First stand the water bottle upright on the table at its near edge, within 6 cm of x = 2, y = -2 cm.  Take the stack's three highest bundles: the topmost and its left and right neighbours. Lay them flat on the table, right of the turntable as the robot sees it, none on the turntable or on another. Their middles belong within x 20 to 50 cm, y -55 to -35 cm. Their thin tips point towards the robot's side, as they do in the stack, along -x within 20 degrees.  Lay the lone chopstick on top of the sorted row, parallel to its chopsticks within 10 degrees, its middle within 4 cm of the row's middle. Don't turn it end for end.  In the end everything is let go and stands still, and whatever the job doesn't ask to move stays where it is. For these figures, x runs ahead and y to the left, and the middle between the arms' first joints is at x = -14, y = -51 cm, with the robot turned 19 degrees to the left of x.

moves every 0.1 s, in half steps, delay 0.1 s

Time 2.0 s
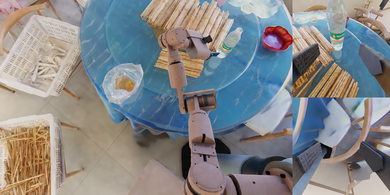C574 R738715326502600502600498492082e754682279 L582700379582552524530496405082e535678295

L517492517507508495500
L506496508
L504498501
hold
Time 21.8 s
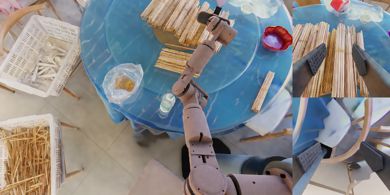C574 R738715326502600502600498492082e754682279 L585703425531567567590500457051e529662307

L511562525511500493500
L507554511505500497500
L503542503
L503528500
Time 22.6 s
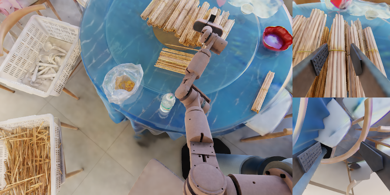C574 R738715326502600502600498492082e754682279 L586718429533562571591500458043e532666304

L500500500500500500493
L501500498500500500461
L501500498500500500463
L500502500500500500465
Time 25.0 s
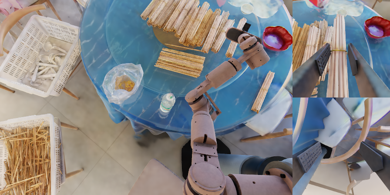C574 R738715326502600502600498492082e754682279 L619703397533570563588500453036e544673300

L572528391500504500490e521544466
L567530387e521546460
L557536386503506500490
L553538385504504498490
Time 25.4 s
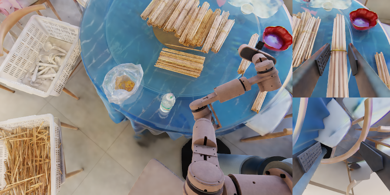C574 R738715326502600502600498492082e754682279 L633709375535570563587500451036e549682292

L547542383504502498490
L544542380505502497490e532572404
L540548385505504497490e531572392
L539552389503502497490
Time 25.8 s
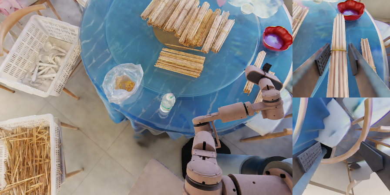C574 R738715326502600502600498492082e754682279 L642717352537567565587501450036e554695276

L528564421
L517576449503500500490e505542410
L505568475e501532428
L502554488
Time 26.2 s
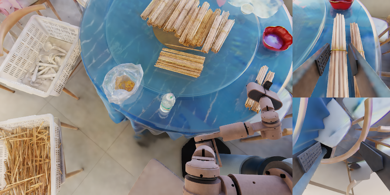C574 R738715326502600502600498492082e754682279 L647728338538565566586501449036e557704260

L500536497
L500524500e505508470
L499512502e508506472
L498504499
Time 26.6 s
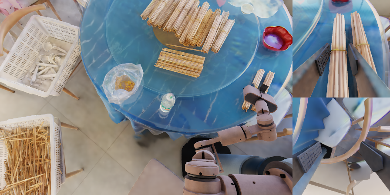C574 R738715326502600502600498492082e754682279 L648737337538565566586502449036e557707253

hold
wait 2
L500500500498500499514
L500500500498500499512
L500500500500500500508
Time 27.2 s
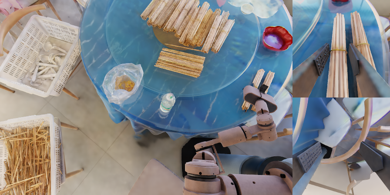C574 R738715326502600502600498492082e754682279 L648737337538565566586501449044e557707252

hold
hold
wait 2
L500488500
L500478500
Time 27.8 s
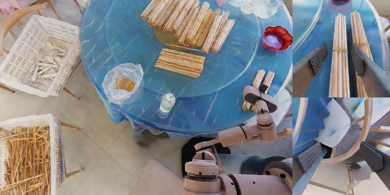C574 R738715326502600502600498492082e754682279 L648737337538565566586501449048e558707252

L502450501
L500428503e529488503
L494416529e529480525
L484416550498500499500
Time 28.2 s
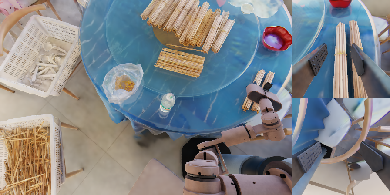C574 R738715326502600502600498492082e754682279 L647727337538566565586501449048e561705254

L469430586497498500500
L461444611496498502500
L452452622496498502500e467442619
L448454623496498502500e452434622
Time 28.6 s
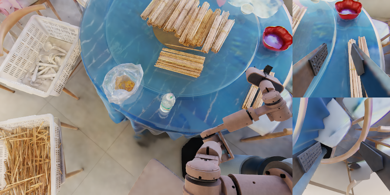C574 R738715326502600502600498492082e754682279 L642716352537567564586500449048e563699265

L436456624496498505500
L429458621
L423464613499498502505e437436583
L415470609499496502505e427432580
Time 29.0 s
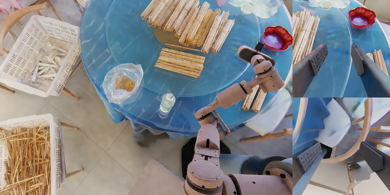C574 R738715326502600502600498492082e754682279 L629707378536571561586499450049e554685287

L401472607
L398476602499496502500
L393482592
L389484587500494500500
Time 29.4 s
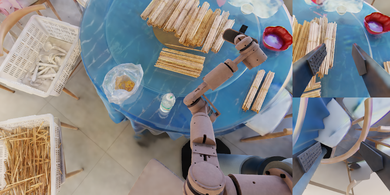C574 R738715326502600502600498492082e754682279 L610703398534572561587500451052e540674299

L382490581500492500500
L380492576501494498500
L383494573501494498505
L384494572501494498505
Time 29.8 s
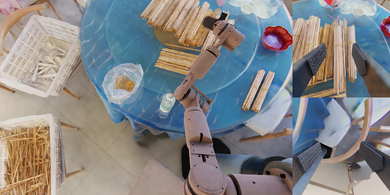C574 R738715326502600502600498492082e754682279 L590701413533572562588500453052e531667304

L404492560
L419494549
L449494533500496500500
L468494520
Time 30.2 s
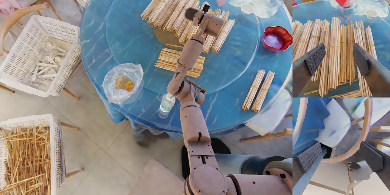C574 R738715326502600502600498492082e754682279 L569701426531571563589500455057e523658308

L487498510
L495500503
L500500500
hold
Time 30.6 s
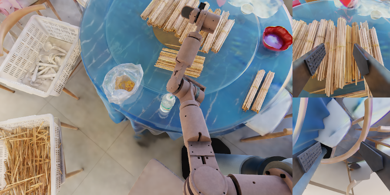C574 R738715326502600502600498492082e754682279 L566701427530571563590500457057e523656308

hold
L503504505503500497500
L507510511505500497500
L512526523510500495492
L518538534514502493492
L519552530514502493493
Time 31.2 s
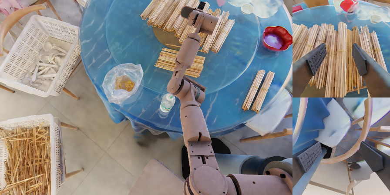C574 R738715326502600502600498492082e754682279 L567702432533566568590501456052e524657308

L516558524511500493500
L510552513505500497500
L506538502
L503524500
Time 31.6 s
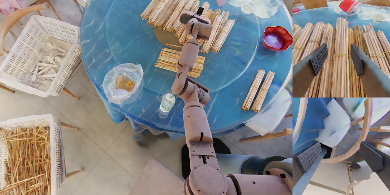C574 R738715326502600502600498492082e754682279 L569713436535561571590501455047e528659307

L503520500
L502510501500500500494
L502502501500500500494
L500500500500500500492
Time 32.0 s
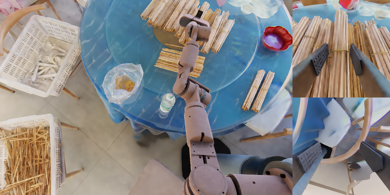C574 R738715326502600502600498492082e754682279 L570717436535561571590501455043e529659307

L501500498500500500494
L500500500501500498461
L500500500501500498462
L500500500500500500463
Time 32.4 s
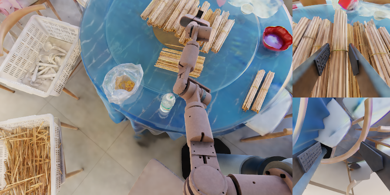C574 R738715326502600502600498492082e754682279 L570717436536561571589500455038e529659307

L500500500500500500463
L500500500500500500463
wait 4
L500488500
L500478500
L503450500
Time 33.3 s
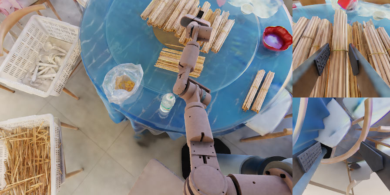C574 R738715326502600502600498492082e754682279 L571716435536561571589500455038e529659307

L504426498
L527426481499500502490
L550436463497502503490
L580466440496504505490
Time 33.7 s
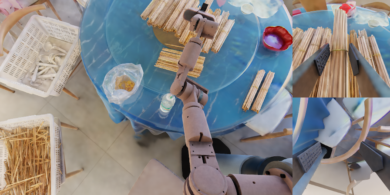C574 R738715326502600502600498492082e754682279 L573702433535561571590499456038e527660307

L600494425493504505490
L612508417492506506490
L614504418492506506490
L612504414493504505490e562532479
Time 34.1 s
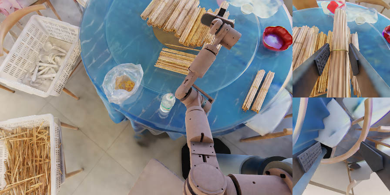C574 R738715326502600502600498492082e754682279 L593700418534567566589500454038e533667304

L610506410495504503490e559530477
L603512401495504503490
L595518394495506503490
L585522388
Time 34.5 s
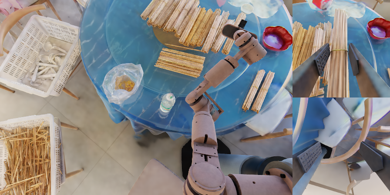C574 R738715326502600502600498492082e754682279 L614701400533570563588501453038e544674299

L576526383
L560534377e502552460
L551540372500504500490e492552457
L532544373504506501490
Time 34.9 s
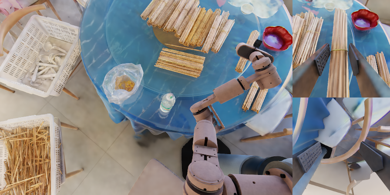C574 R738715326502600502600498492082e754682279 L629706375535570562587499451038e550684290

L525546372
L519552372503502497490
L517552375504502498490e507576390
L509570406e502568389
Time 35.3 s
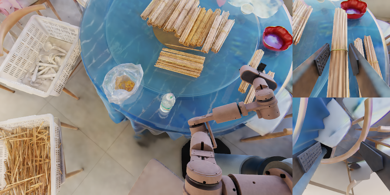C574 R738715326502600502600498492082e754682279 L633715351536568564587501450038e549697276

L507584433500500497490
L504574464
L499562486e497524442
L497544497e510518448
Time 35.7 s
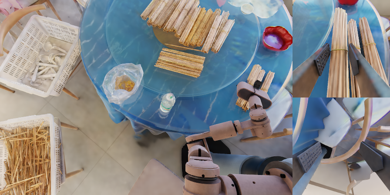C574 R738715326502600502600498492082e754682279 L635730339538567564586500449038e548707259

L500530497
L500516497
hold
hold
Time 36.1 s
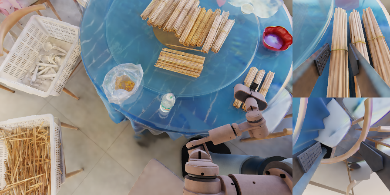C574 R738715326502600502600498492082e754682279 L635736338537567564586500449038e548709253

hold
L500498500500500500514
L500500500500500500512
L500500500500500500508
hold
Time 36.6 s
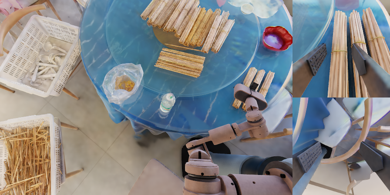C574 R738715326502600502600498492082e754682279 L635736338537567564586500449052e548709253

hold
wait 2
L500488500
L500478500
L500450500
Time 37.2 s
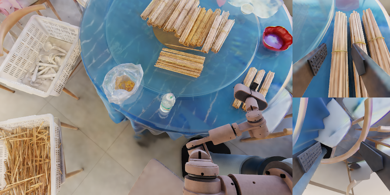C574 R738715326502600502600498492082e754682279 L634734338537567564586500450050e549709254

L502428501e538488508
L492412522500508506500e537474540
L482408537498514512500
L461428567499522523500
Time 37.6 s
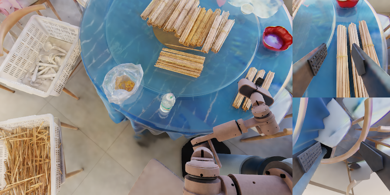C574 R738715326502600502600498492082e754682279 L634723339537569562585502447050e554706257

L452452588498530530500
L443464601497534534500e453410639
L438466604496534536500e444394636
L429468605497534537495
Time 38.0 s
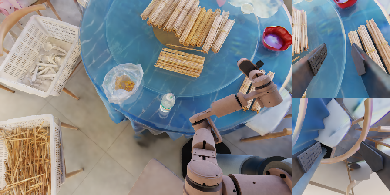C574 R738715326502600502600498492082e754682279 L624712356535579551566518427050e549690284

L426470602497534537495
L418476593497534534500
L406478588496534533500e451392566
L391488578496534533500e449404551
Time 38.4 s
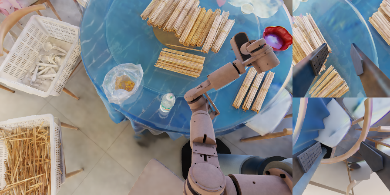C574 R738715326502600502600498492082e754682279 L609708375524588540536530412046e541669302

L378492572497536531500
L371502559497532529494
L368506548495530527494
L374522537496528523495
